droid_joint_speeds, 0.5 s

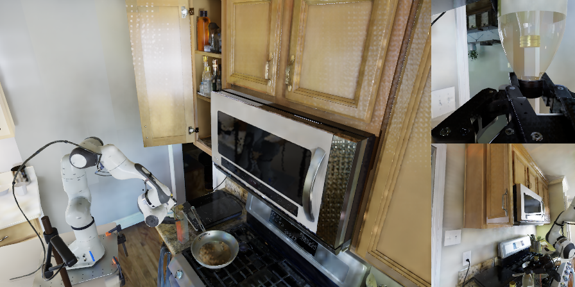R joints -4 4 -15 -147 89 105 -149, 484 85 223, 41 87 -27, -90 43 3, 29. Camera 268 -1373 1243, 31 86 -41, 94 -35 -1

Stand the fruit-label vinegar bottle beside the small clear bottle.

[-0.01, 0.16, 0.01, 0.03, 0.04, -0.04, -0.13, 1.00]
